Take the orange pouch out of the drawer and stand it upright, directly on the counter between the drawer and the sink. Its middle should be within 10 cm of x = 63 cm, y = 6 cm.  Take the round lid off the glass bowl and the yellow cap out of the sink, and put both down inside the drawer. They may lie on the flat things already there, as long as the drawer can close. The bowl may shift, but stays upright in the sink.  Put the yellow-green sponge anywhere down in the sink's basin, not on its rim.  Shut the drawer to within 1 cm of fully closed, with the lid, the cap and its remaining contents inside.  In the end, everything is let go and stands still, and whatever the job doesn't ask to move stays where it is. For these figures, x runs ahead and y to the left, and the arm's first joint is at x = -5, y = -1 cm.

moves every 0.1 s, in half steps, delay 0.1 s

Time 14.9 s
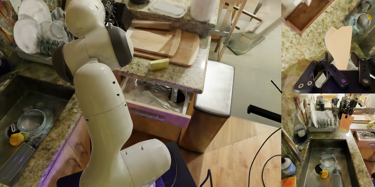C552 R428671458464591480421459454064e470591354

R486412464512474492500
R460440442515464486500
R442464424517458485500
R453486429512466485500
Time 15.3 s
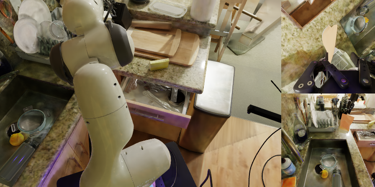C552 R425657456467593482426463443064e470587351

R458504429515464486500
R462514429516462487500
R477516442513470491500
R477530440510468493500
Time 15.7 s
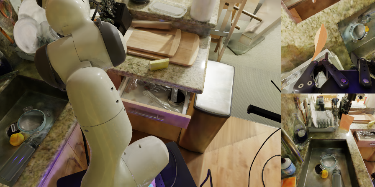C552 R416656448476596485436472428064e466582343

R477544437510466493500
R478552439508466494500
R473562437508466494500
R470566437508464494500
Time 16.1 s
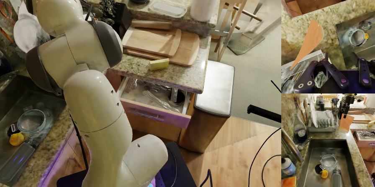C552 R410661441479597485448476418064e464579339

R474566439510464493500
R474566439510462493500
R473566437510462493500
R475564441508464494500
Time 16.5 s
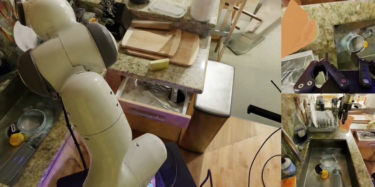C552 R403671433484598486462480410064e462578336

R473564442508464494500
R473566442511462495500
R475564446511462495500
R474566444510462493500
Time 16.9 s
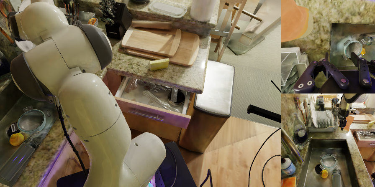C552 R396681425487598487478484404064e459578334

R472566445510462493500
R474566448510464493500
R470568450510462493500
R469574453510462493500
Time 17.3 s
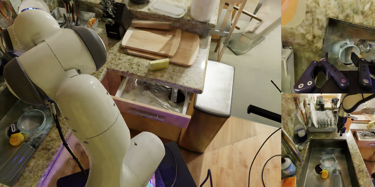C552 R390690417491599489495488401064e456578332

R470574454510462493500
R469576455510462493500
R469576455511462495500
R468574458511464495500
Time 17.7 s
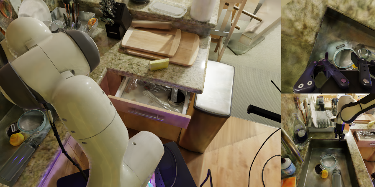C552 R383700409494599491512492401064e452580331

R468574458510462493500
R468574458510462493500
R469570462508464494500
R480554474506472495500
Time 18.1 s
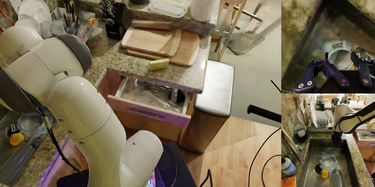C552 R377709402497600494529496404064e448582330

R486548480507476496500
R491540487507478496500
R491538487507480496500
R493536486506482495500
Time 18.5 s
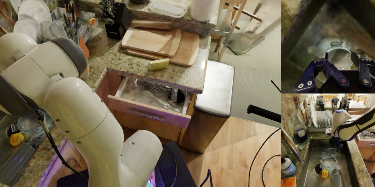C552 R373715398498600496539497408064e445585330

R494532487506484495500
R496528491504486496500
R496526493504488496500
R497524495505488497500
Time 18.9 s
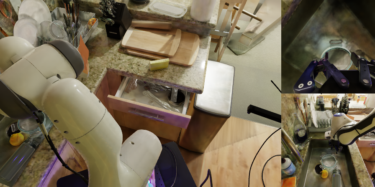C552 R371719395499600498545498410064e443587330

R497524495505488497500
R497524495504488496500
R503520496503490496500
R504516500503492496500
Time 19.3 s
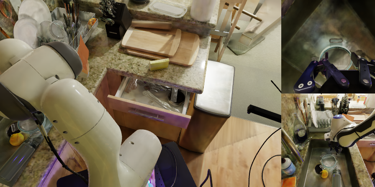C552 R369721394499600498548499412064e442587330

R504512504503494496500
R505510506504496498500
R505510506
R507510505
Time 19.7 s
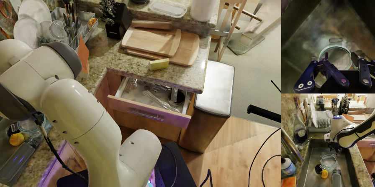C552 R369721394499600499549499413064e442588330

R506510504
R505508502
R505504502
hold
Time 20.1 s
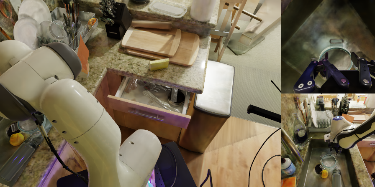C552 R369723394500600500550500413064e441588330

hold
R503496501
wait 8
R512524505
R520548512499504498500
R521556514
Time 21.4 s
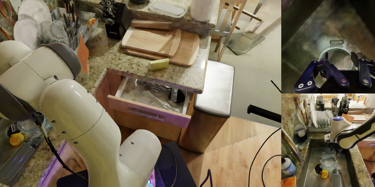C552 R370723395500600500550500413064e441589330

R514566515
R507566514
R502562513499502503500
R497550513
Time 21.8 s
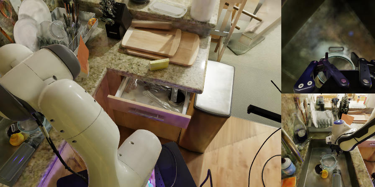C552 R374730396502600501549500413064e439591331

R494542510
R491536509
R488534508
R487534506
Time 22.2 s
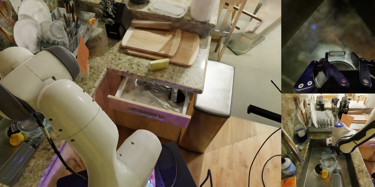C552 R375735396502600501549500413064e438594333

R486534507
R486536507
R484532508496502504500
R484526508496502504500
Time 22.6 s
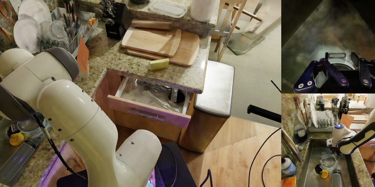C552 R376738396502600502549500413064e438595333

R481522507496502504500
R481518507496502504500
R480516505496502504500
R482516505496502504500
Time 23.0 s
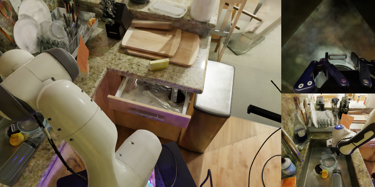C552 R376739397502600502549500413064e437596334

R484514504496502504500
R489512501
R494506501
hold
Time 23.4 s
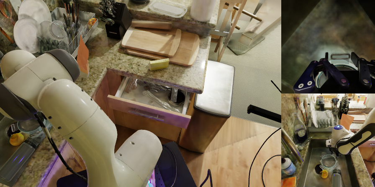C552 R374741397500600500548500412064e437598335

hold
R501496497
R503496496
R503496496
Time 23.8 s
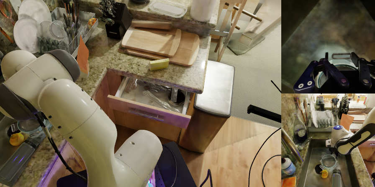C552 R373741398500600500548500412064e437599336

R503496496
R503496496
R503496496
R503496496
R503496496
R503496496499500498460
R503496496499500498460
R504496498499500498460
R502496499502500499460
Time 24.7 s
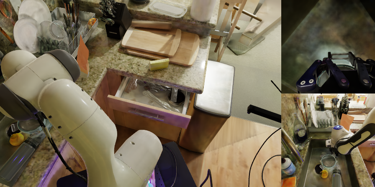C552 R373741397500600499548499412051e437599336

R502498499502500499460
R502498499502500499460
hold
R504498503
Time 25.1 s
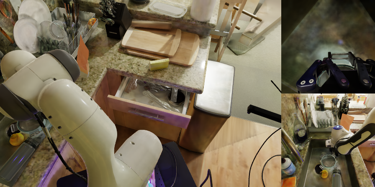C552 R373741397500600499548499413050e437599336

R505498502
R505500502
R505478502
R503456501
R503416501
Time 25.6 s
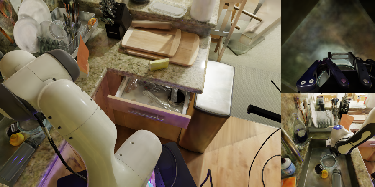C552 R373740397500600500548500413050e437597335

R504386498
R505362497
R508352494
R510350493
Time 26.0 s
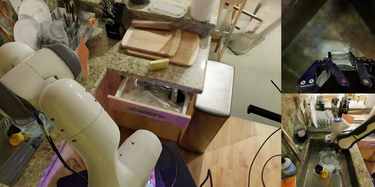C552 R372725398500600500548500412050e441590331

R511352495
R512400496
R513446498
R511486499
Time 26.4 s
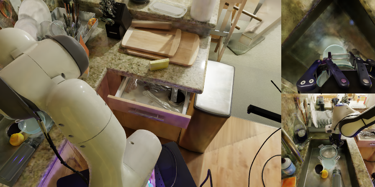C552 R372703397499600499549500413050e448580326

R509508500
R506512504
R501508506
R497506508
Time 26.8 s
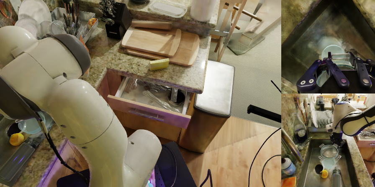C552 R374703396500600499549499413050e449578325

R495504507
R495504507
R495504507
R494504505
